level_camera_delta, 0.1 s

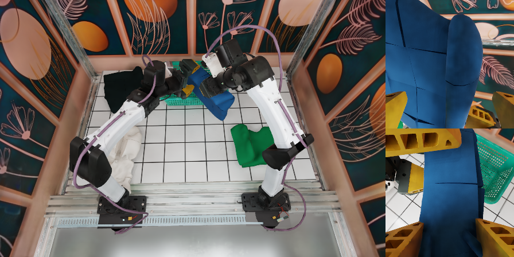R 62 595 516, -38 79 48, 78 0 62, 51. L 0 610 569, 77 25 59, 19 -97 16, 91. Camera 946, -1 87 49, 100 1 0

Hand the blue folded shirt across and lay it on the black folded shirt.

R500500500500500500484 L504492510502496498497
